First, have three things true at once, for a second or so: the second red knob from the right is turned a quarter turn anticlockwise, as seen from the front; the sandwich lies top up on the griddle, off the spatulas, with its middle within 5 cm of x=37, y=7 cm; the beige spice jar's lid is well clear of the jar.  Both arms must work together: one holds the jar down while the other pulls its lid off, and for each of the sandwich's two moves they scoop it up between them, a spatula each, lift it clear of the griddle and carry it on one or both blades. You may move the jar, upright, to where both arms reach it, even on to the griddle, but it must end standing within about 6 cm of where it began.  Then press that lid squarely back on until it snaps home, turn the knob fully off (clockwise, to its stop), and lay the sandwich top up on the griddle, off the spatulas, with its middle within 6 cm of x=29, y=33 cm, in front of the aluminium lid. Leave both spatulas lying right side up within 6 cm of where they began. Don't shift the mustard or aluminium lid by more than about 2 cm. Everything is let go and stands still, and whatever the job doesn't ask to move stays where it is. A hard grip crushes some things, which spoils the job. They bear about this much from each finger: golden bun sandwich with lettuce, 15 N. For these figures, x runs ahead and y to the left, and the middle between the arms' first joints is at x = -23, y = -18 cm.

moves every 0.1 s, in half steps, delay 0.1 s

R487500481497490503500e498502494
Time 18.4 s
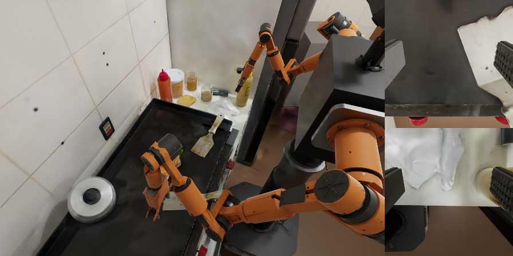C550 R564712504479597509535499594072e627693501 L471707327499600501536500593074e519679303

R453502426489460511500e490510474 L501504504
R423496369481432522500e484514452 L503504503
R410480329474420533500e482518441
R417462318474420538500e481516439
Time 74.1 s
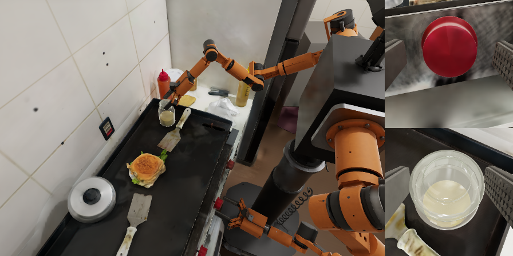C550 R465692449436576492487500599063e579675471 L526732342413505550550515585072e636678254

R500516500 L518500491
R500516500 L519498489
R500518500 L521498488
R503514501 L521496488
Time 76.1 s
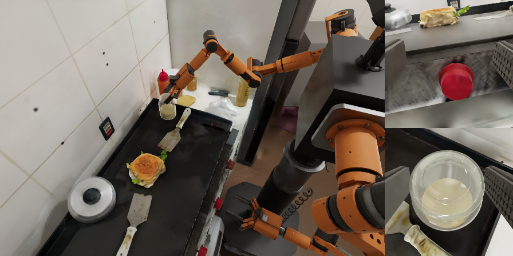C550 R466683450437577492487499599063e574670471 L534715336413504549549514586072e647665249

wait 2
R506490504e499498498
R523468517503502501490e498496494
R547442536504504500490e496494489
R571426552504508499490e494492485
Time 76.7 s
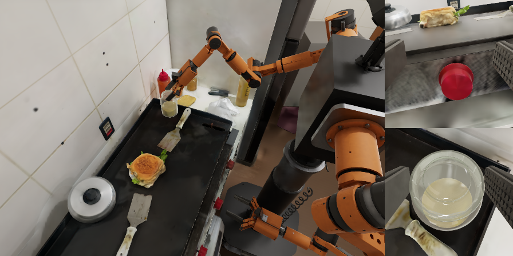C550 R470678453437577494488498599063e574670470 L534715336413504549549514586072e647665249

R592424564502514499490e494492485
R606434567499516498490e496494484
R610450561496518495490e496492482
R604466549492518495490e494492485
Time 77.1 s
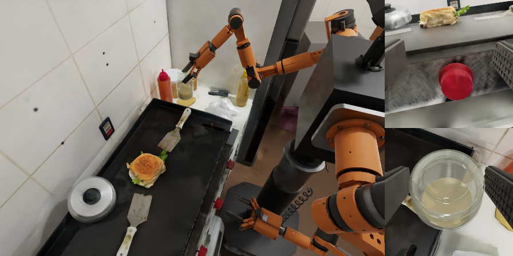C550 R494662468438579502500498600063e573668467 L534715336413504549549514586072e647665249

R585480532492514496490e498496490
R551490517495508498490e500498494
R519498506e499500498
hold
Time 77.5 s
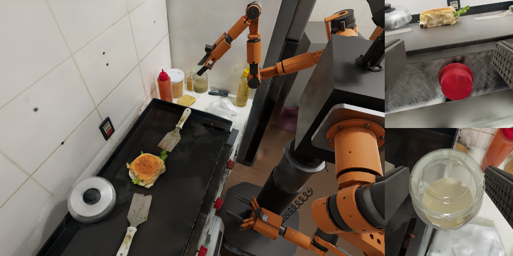C550 R506659472440580502507502600063e572667465 L534715336413504549549514586072e647665249

hold
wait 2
R496506508500504500490e505506502
R489526528498510501490e516520509
R484552555497518499490e533538520
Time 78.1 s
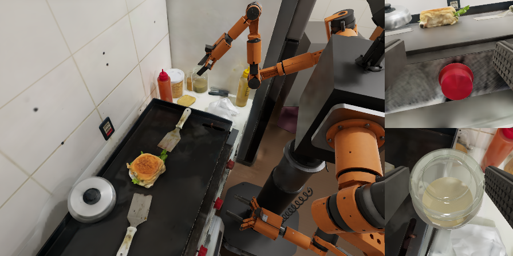C550 R505660473440580503509503600063e574669466 L534715336413504549549514586072e647665249

R483580579497526499490e547552529
R484602600497530499490e565564536
R495622617499534498490e579568541
R507634628502536499490e593568542
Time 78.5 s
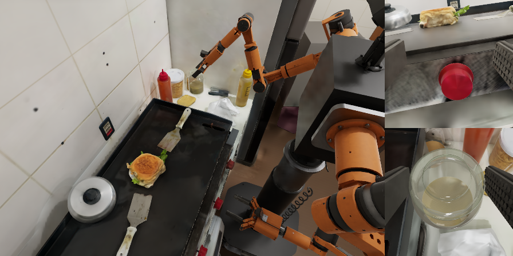C550 R501678492442580514529505595063e585680472 L534715336413504549549514586072e647665249

R523642630504536499490e603566541
R539644628504534499490e609558540
R553638623504530500490e612550537
R562626614507526502490e611540533
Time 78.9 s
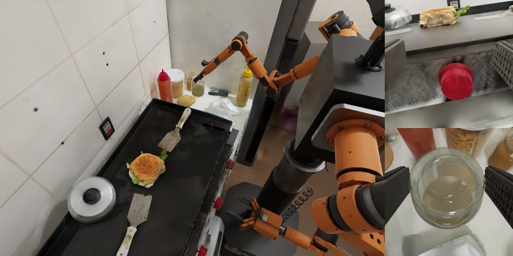C550 R507709520448580530554503584063e607692481 L534715336413504549549514586072e647665249

R564610598506522500490e600528529
R561588578506516500490e583518522
R549562556506512500490e564512517
R530536534503506501490e536506510
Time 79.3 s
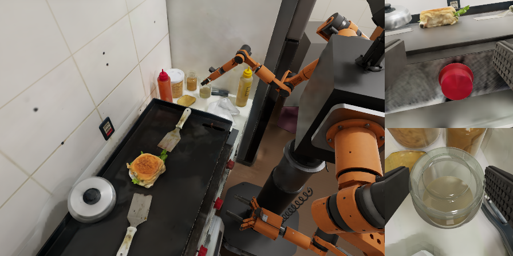C550 R521731540453577543567500574063e626698486 L534715336413504549549514586072e647665249

R511512513e514502503
hold
hold
hold
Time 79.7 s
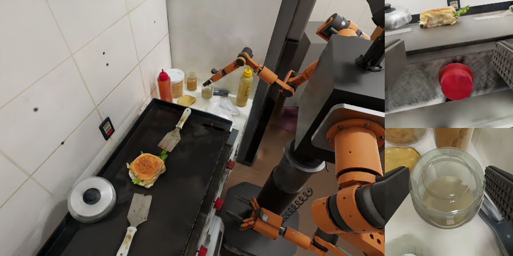C550 R522733542453577543567500574063e630699487 L534715336413504549549514586072e647665249

hold
R500510500
R500518500
R500520500
R500520500
R500516500
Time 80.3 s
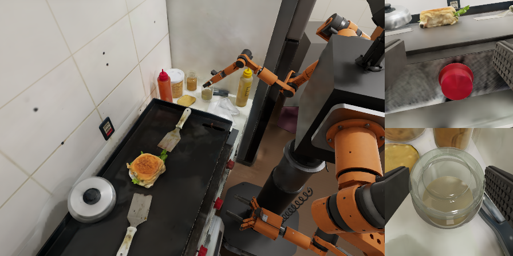C550 R522737542453577543567500574063e631699486 L534715336413504549549514586072e647665249

R500514500
R500512500
R500512500
R500506500500500500514
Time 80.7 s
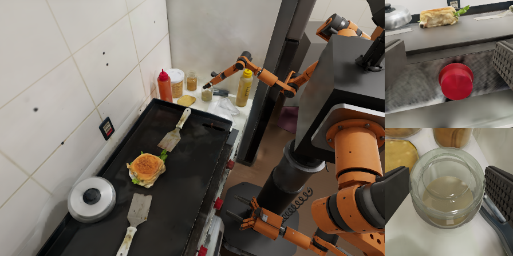C550 R522739542452577543567500574063e632700486 L534715336413504549549514586072e647665249

R502502499500500500511
R502500499500500500510
R500500500499500498506
hold
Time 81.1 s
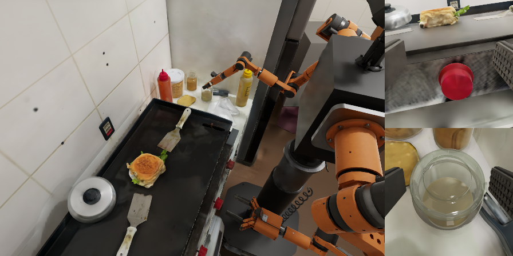C550 R521739542452576543567500574071e632700486 L534715336413504549549514586072e647665249

hold
hold
R505494496
R508486493
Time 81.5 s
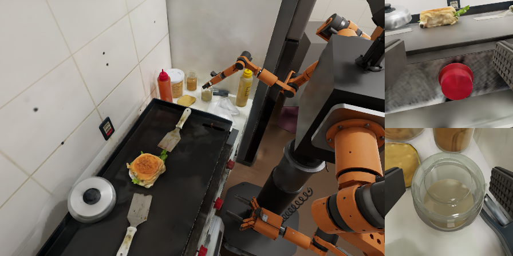C550 R521738542452576543567500574071e632699486 L534715336413504549549514586072e647665249

R510484492
R511484489
R511482489
R509482490
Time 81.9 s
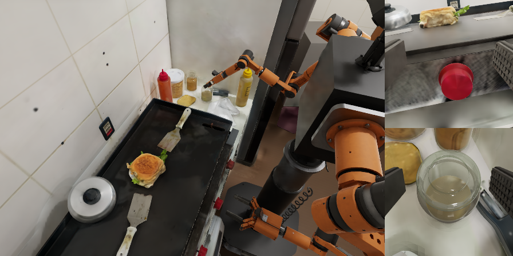C550 R523735540452576543567500574071e633700486 L534715336413504549549514586072e647665249

R510484492
R510484492
R510484492
R510484492
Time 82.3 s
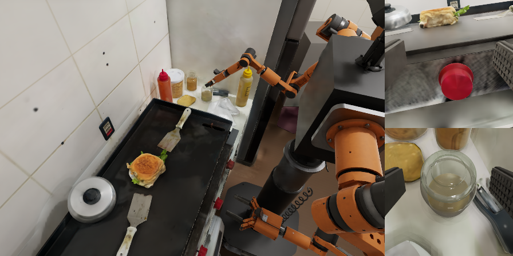C550 R526731538452576543567500574071e634700485 L534715336413504549549514586072e647665249

R507492495
hold
hold
hold
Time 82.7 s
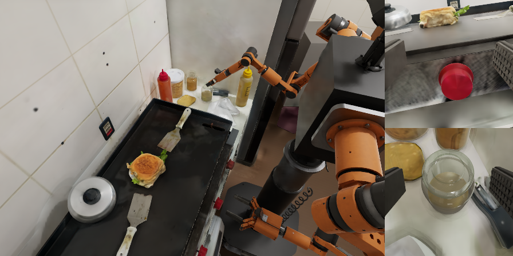C550 R527730537452576543567500574071e633700485 L534715336413504549549514586072e647665249

R492498490500496500500e495500498
R474496465496486500500e482498498
R453492430489472498500e468494499
R433480401485460499500e453492500
R423464379484450502500e444488499
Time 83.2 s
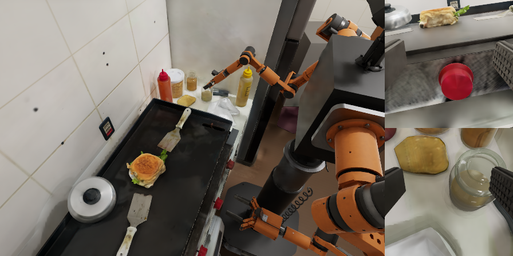C550 R519728527447579531554503584071e629699485 L534715336413504549549514586072e647665249

R423450362484442504500e437486498
R426434355486440509500e437482498
R438422357488438513500e442480498
R453420368490440514500e444480498
